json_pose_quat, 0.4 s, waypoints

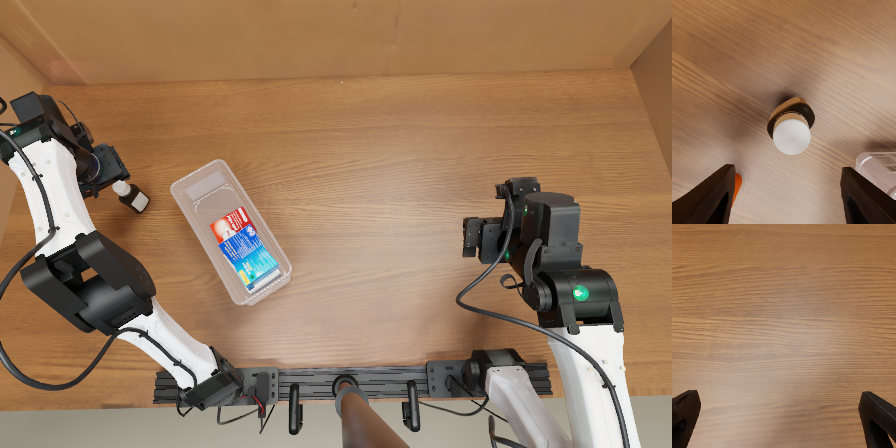R 253 -248 234, 64 0 -77, 0 -100 0, 94. L 397 480 157, 20 13 -97, 51 -86 -1, 61. Camera 23 29 900, 34 -1 -94, -3 -100 -1
{"right": {"position": [0.253, -0.248, 0.234], "rotation": [0.000, 0.941, 0.001, 0.338], "gripper": 0.094}, "left": {"position": [0.397, 0.480, 0.157], "rotation": [0.035, -0.958, -0.260, -0.116], "gripper": 0.061}}

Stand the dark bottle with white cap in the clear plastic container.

{"right": {"rotation": [0.000, 0.942, 0.001, 0.336], "gripper": 0.095}, "left": {"position": [0.411, 0.485, 0.103], "gripper": 0.060}}
